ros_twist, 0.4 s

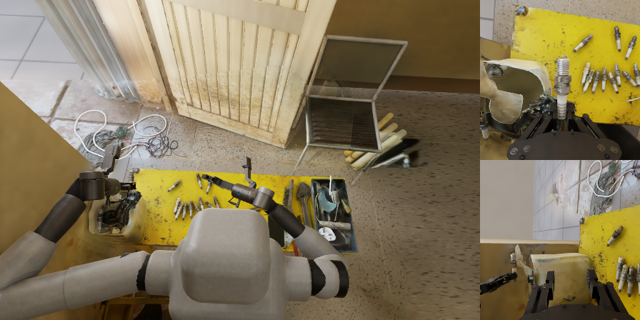R 373 110 274, 42 84 -35, 7 -42 -91, 41. L 308 395 319, 34 -2 -94, 9 -99 5, 12. Camera -38 -11 1284, 44 -1 -90, 3 -100 2

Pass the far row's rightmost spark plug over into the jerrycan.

right_twist: {linear: {x: 0.000, y: -0.049, z: -0.037}, angular: {x: -0.43, y: 0.15, z: 0.14}}
right_gripper: {position: 0.042}
left_twist: {linear: {x: -0.072, y: 0.121, z: 0.010}, angular: {x: 0.31, y: 0.20, z: 0.19}}
left_gripper: {position: 0.000}
